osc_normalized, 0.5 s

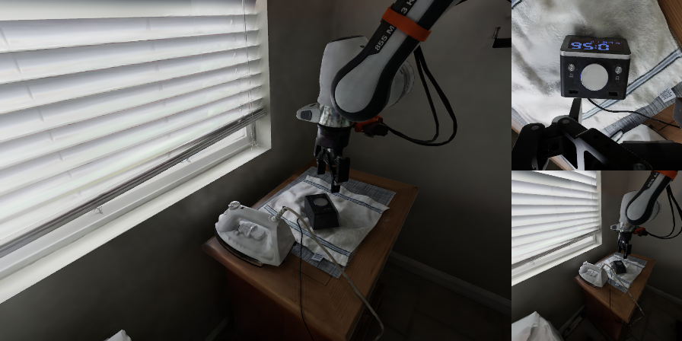R 568 8 158, 1 1 -100, -74 67 0, 88. Camera 343 568 531, 56 -67 -49, -78 -62 -6

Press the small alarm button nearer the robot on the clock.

done
